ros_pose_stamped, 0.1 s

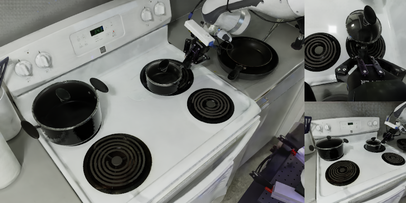R 651 -21 66, 22 47 -86, 97 -21 13, 25. Camera 111 781 895, 45 -49 -75, -73 -68 0
pose: {position: {x: 0.6509, y: -0.0214, z: 0.0659}, orientation: {x: -0.739, y: -0.619, z: -0.242, w: 0.113}}
gripper: {position: 0.0251}

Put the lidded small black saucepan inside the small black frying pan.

pose: {position: {x: 0.6449, y: -0.0207, z: 0.0841}, orientation: {x: -0.738, y: -0.617, z: -0.247, w: 0.118}}
gripper: {position: 0.0003}
